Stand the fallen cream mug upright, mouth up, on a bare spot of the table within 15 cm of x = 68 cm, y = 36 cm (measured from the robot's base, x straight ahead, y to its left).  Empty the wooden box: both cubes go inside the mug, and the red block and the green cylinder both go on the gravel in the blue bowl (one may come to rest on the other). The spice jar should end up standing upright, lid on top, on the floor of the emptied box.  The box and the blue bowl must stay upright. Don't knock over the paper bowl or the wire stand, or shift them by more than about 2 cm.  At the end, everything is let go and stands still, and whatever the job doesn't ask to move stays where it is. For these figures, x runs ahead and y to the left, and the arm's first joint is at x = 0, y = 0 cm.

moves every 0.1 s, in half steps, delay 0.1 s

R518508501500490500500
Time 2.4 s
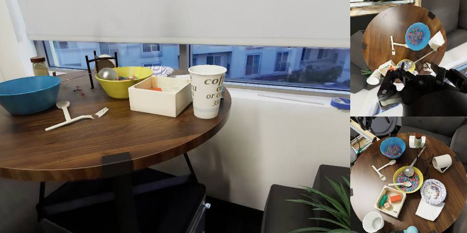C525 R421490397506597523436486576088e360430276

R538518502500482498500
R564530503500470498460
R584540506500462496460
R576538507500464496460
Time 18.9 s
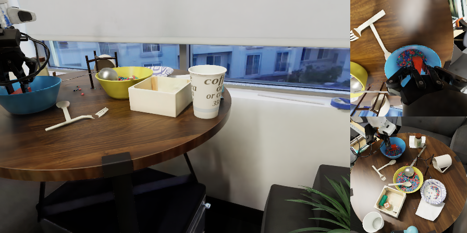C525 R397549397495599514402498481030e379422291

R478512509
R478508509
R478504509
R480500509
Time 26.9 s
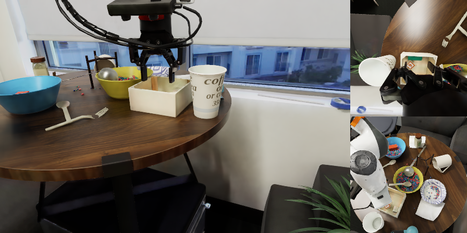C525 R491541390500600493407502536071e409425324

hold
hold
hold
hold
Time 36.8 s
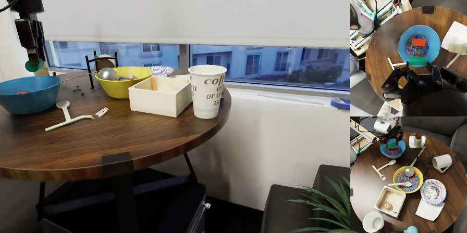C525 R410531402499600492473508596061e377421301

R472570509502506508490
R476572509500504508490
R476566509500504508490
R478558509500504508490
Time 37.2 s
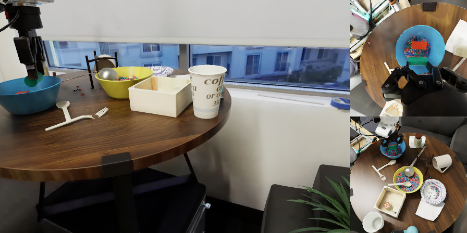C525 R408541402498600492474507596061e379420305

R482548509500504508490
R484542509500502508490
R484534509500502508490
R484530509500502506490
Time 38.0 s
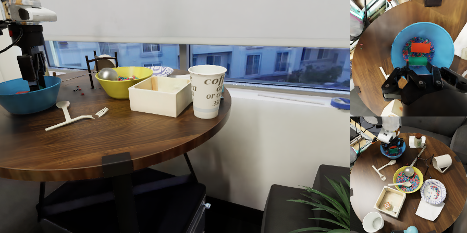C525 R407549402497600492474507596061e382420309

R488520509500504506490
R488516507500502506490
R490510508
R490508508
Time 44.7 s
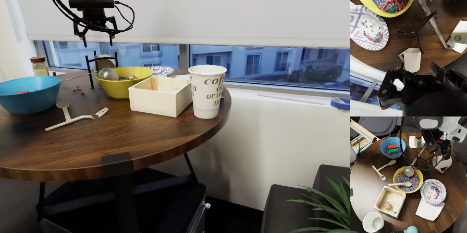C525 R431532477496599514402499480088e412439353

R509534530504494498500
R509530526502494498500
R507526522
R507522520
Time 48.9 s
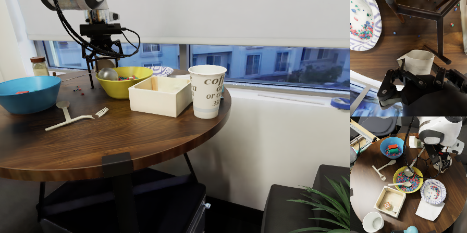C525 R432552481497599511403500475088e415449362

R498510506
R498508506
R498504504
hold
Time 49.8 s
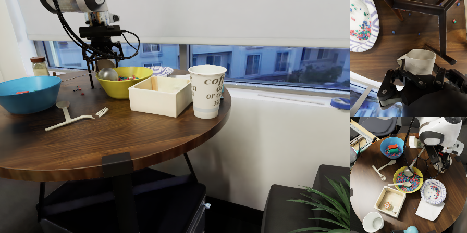C525 R432554482498599512403500478085e415450362

R498500500498500500460
R498500500498500500460
R498500498498500500460
R500500498498500500460
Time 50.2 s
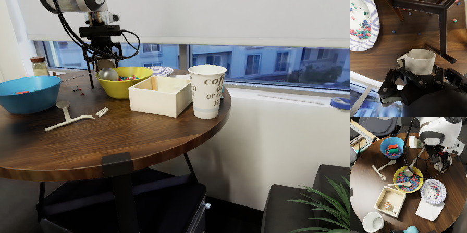C525 R432554482498599512403501478080e415450363

hold
hold
hold
hold
R500488498
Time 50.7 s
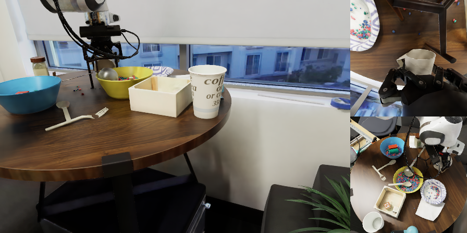C525 R432554482498599512403500478080e415450363

R500474498
R498452502
R498432506
R496412506
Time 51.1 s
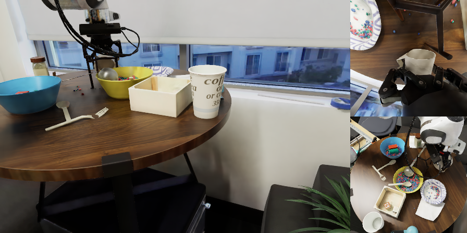C525 R432549483498599511403500478080e415449362

R496400506
R494422502
R494450498
R494476494
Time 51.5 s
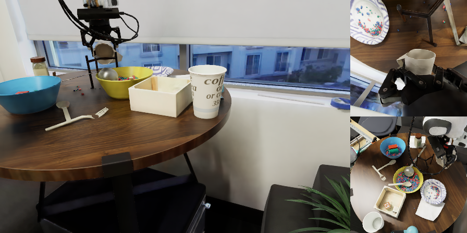C525 R432539484499599511403502478080e414448362

R494492494
R494494494
R494494494
R496494494
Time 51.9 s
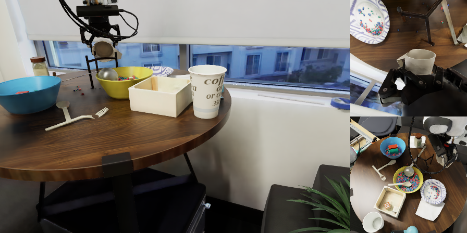C525 R431538484498599511402500478080e413447361

R498496494
R500498494
R502500494
R502502494
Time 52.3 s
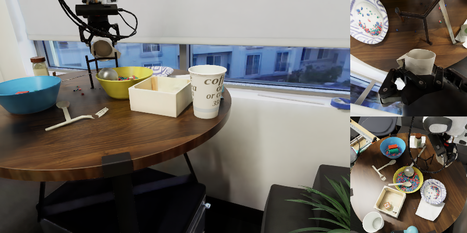C525 R431537484497599511402500478080e413447361

R502502496
hold
hold
R500500504
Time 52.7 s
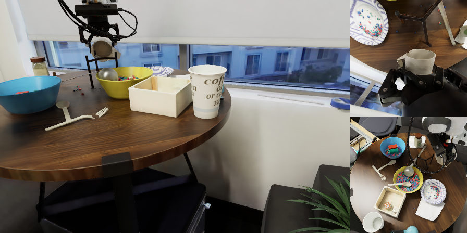C525 R431537483498599511402500478080e413446360

R500500504
R500500504
R502500504
R500500504
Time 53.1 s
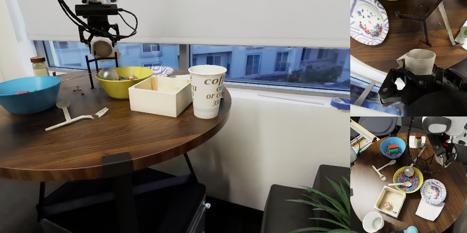C525 R431537483498599511403500478080e413446360

R502496508498494494490
R505492514491490488490
R509486518483482477490
R513482523476476467490
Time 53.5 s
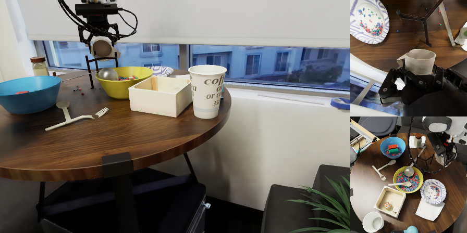C525 R431535483502600507404504472080e411448363

R513484531472474463490
R516492535472472461490
R520498535470472461490
R522502535470474459490
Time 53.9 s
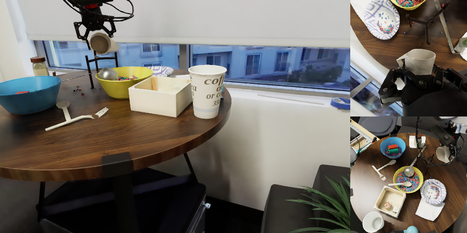C525 R430532485518598497411515457080e406453368

R522502533470474459490
R522502533472474459490
R519502529472474459490
R519502525472476457490
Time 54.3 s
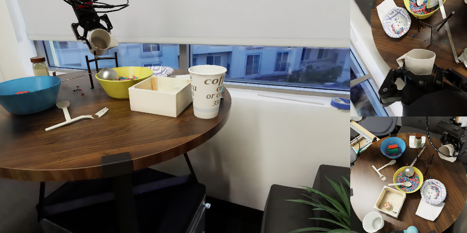C525 R429531488539591487424523439080e398465377

R517502523472476457490
R513504521474476457490
R511504518474476457490e442626543
R511504514474476457490
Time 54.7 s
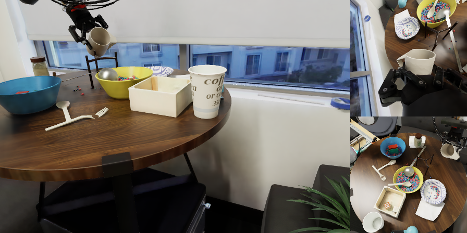C525 R428531490556581483438527426080e390475382

R510502510474476455490
R508502508474476455490
R506502504474476455490
R504500502474476455490
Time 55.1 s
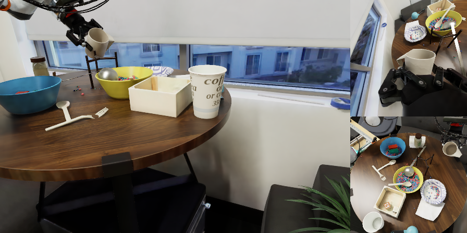C525 R427531492572567483456526414080e383482385

R504498500474476455490
R502500498474474455490
R498500500474474455490
R496500500474472455490e469478489
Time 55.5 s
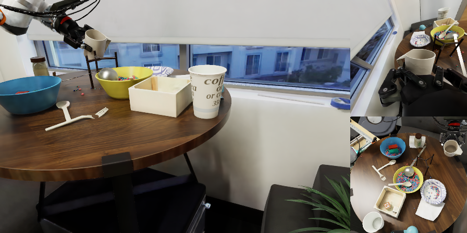C525 R425532492587547486474520405080e377483384

R492498500474470455490
R490496500474468455490
R488498499472468457490
R486500499472468457490
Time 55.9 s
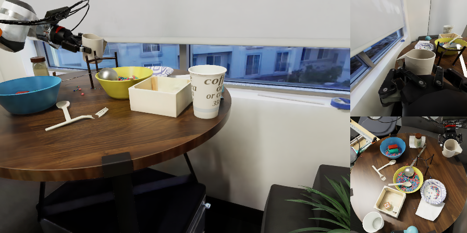C525 R423534492596528494491509401080e373482383

R488516499478474465490
R490528500485478473490
R494534502491482478490
R498522506497488484490
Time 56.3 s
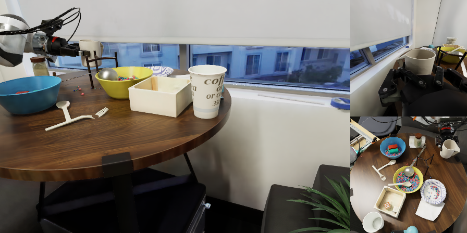C525 R421538491599517500501498400080e370480382

R498518508501490488490
R496518510506492492490
R495520512506494492490
R495520512508494492490
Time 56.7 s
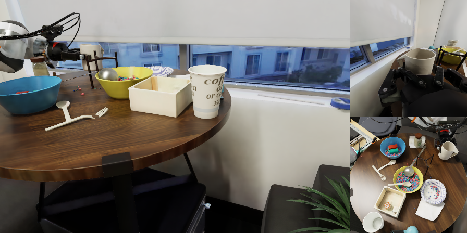C525 R422541490599516501502496400080e370481382

R495520514508494492490
R495522514508494494490
R495522514510494494490
R495522514510494494490
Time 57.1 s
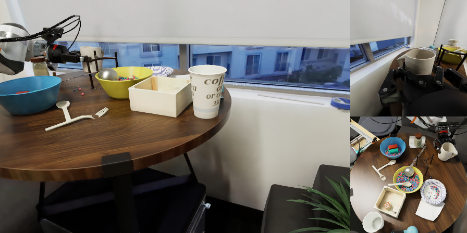C525 R422543490599516502502495400080e370481382

R495518514510496494490
R495514514512496491490
R495510514512496493490
R495508516512496493490
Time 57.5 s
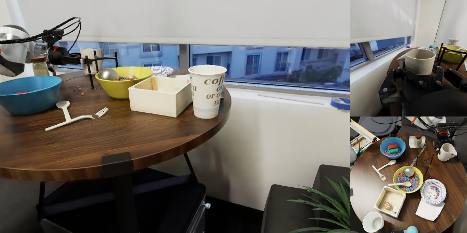C525 R422544490599516502502495400080e370482382

R495506516512496493490
R495506516512496493490
R495508514510496494490
R494508510506498496490
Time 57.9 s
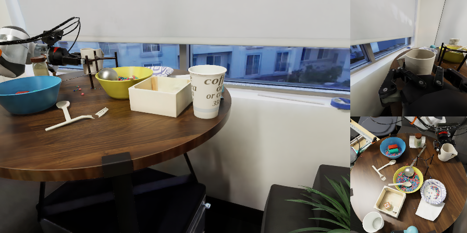C525 R422544491599513503504498400080e370483383

R496506506
R498506502
R498504498
R500504496
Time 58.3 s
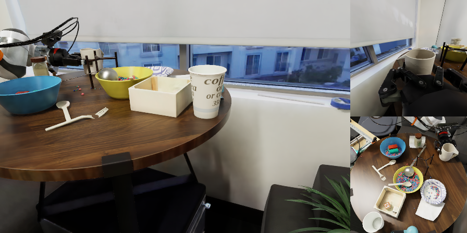C525 R421544493599512505505500400080e369485383

R500504494
R502504494
R502504494
R502504494
R502504494
R502504496
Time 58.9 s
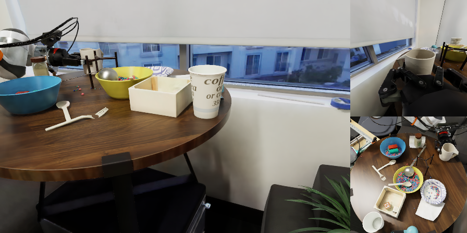C525 R421544493599512504504500400080e369485383

R502504496
R502508496
R502510496
R502510498498500500514
R502510498498500500508
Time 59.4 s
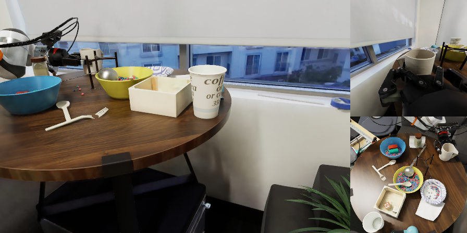C525 R421544492599512504504500400080e369485383

R502510498498500500508
R502506498
R502494502
R502486504
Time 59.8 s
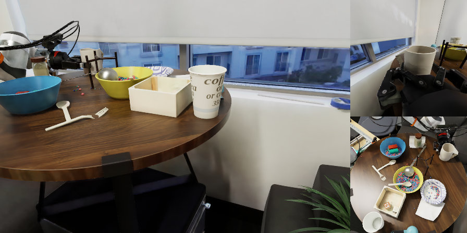C525 R421548492599512504504499400088e370486383

R500484504
R500486502
R502488500
R502492500
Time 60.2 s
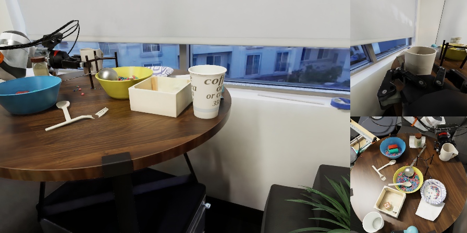C525 R421547492599512504504500400088e370486383

R502494498
R494494498
R486494497
R478494497
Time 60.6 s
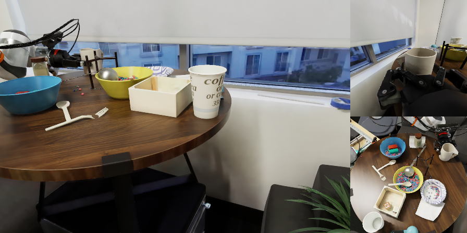C525 R421545492599512504504500400088e369486383

R472494497
R462488496
R454482494
R452466494
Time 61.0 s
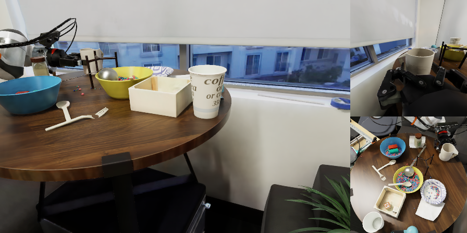C525 R417544492599511505505501400088e368485383

R454452494
R462418492
R471390489
R502382466498504510500
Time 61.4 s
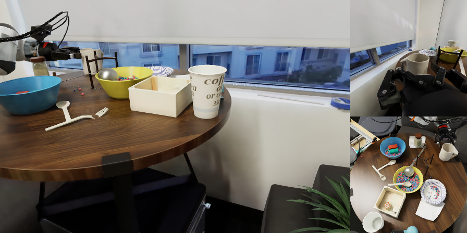C525 R412533493599510505505501400088e366480381

R531388441503508514500
R552428418505514522500
R564466405507516528500
R566494405511518530500
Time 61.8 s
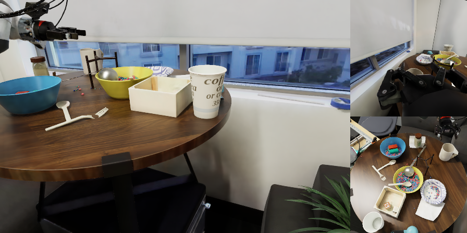C525 R418517486599516499498504400088e369467376

R562514407515516531460
R558522411520516533460
R550522420520516533460
R550520420520516533469
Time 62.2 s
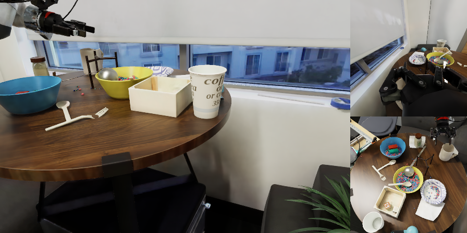C525 R428516474595529490486510401065e376454370

R548518420522516535478
R545518424522516533488
R547518424522516533500
R547518422524516533500
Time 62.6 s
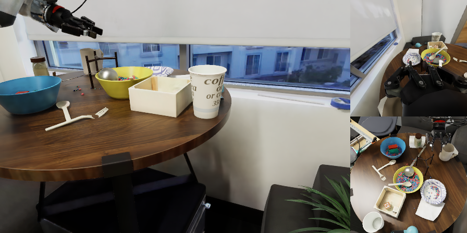C525 R438517463589542483475516404043e382445363

R543518426522516533500
R545516426524518533500
R547514426524518533500
R543514430523518531500
